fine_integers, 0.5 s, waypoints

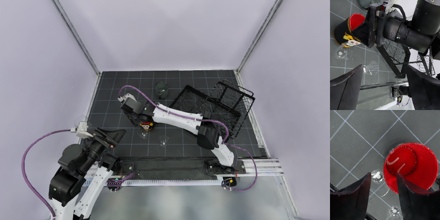R 243 180 147, 45 42 -79, 68 -73 1, 40. L 111 226 272, 89 -38 -25, -3 -59 81, 68. Camera -111 15 856, 50 1 -87, -1 -100 -2
24349,17998,14664,-25762,-10152,-8880,4012,11076,22614,27192,19207,5781,12013,6825

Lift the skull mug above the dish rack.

25304,19052,9792,-25796,-10169,-8879,4018,11074,22615,27194,19207,5794,11989,6760
